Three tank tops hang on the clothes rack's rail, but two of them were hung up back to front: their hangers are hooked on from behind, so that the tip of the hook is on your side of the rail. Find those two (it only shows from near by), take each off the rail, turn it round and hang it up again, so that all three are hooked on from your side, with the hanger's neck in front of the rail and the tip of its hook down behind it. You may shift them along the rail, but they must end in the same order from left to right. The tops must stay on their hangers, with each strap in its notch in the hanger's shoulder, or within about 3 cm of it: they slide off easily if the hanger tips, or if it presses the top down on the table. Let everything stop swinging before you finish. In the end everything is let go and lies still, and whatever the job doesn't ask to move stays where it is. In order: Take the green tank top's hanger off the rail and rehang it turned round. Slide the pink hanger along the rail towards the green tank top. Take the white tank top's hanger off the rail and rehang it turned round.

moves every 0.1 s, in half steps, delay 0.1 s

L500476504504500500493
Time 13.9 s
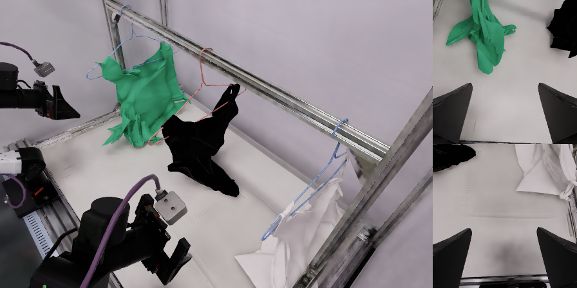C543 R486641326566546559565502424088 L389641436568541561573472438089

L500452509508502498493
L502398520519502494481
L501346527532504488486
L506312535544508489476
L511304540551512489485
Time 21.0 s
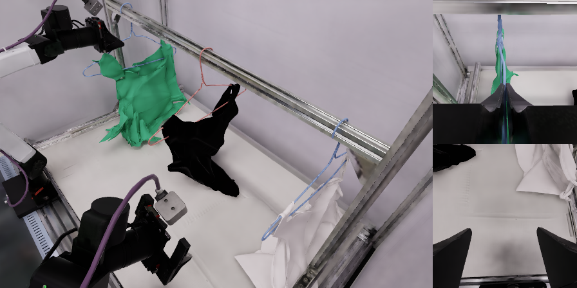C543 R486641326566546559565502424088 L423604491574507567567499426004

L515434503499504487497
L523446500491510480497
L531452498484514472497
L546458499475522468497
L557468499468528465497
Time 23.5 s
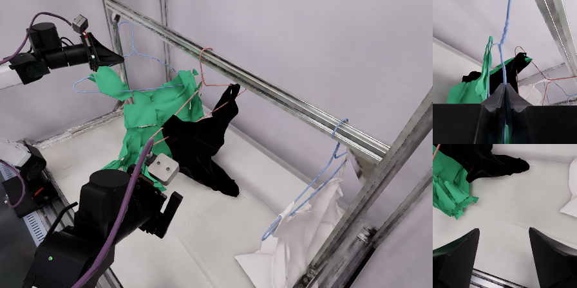C543 R474627345537539584586519453066 L429602456586499550529420448004

R396354596546420497486 L430478450542520522497
R391352588547418494492 L440476451548526528497
R384352571548416491488 L450464445551532529497
R382350560550416490493 L455456438556538526497
R381354545550414487495 L464460426556546521497
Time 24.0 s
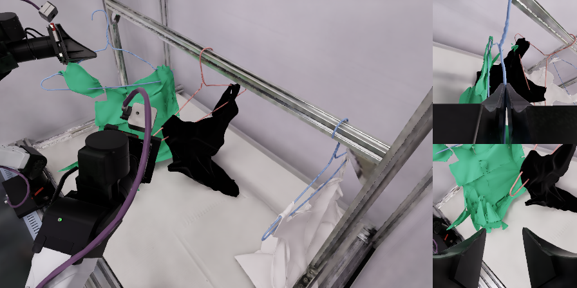C543 R458607362495520598596526499048 L413594448590497542532439427004

R382358531551414485500 L470470423555552519497
R387370516550418483500 L478482418553558516497
R394380503549422481500 L485488417552562514497
R407398491545432481500 L492496405546566508497
R419410484541440483500 L493496398542570506497
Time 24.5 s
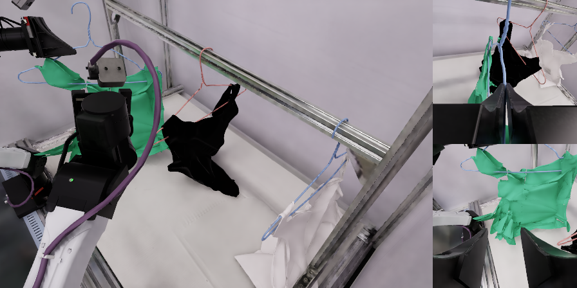C543 R440588369452500588587517547045 L406588435599496516514468406004

R439430482535454485500 L496496385534572499497
R454446485528464489500 L498502384525574499497
R470458485522476490500 L506508381515576498497
R480466486518484492500 L515510381505578501497
R487472489515490494500 L524516408504568502497
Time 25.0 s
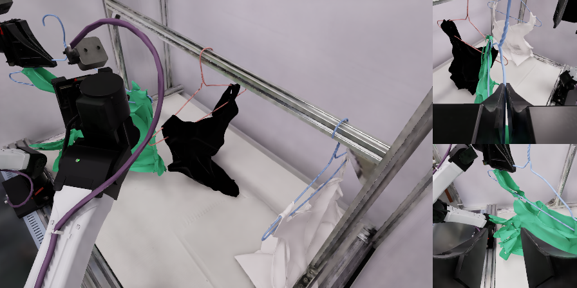C543 R432581369434494575574508566045 L404585411597494475475490404003

R491478492511494496500 L528518429505556501497
R493480492511496496500 L533516461508540498497
R494482494510496497500 L537512476509528495497
R494482494510496497500 L535510489505518497497
R495486496507498496500 L534508495502514496497
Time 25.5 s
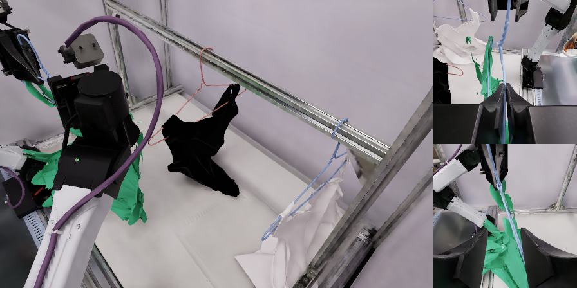C543 R431579368431492572572504569045 L404586391575496434434497425003

R496492498 L531506501500508500497
L529506506500506500497
R502506503 L527506510
R502508503 L526504513498502501497
R502508503 L524504514
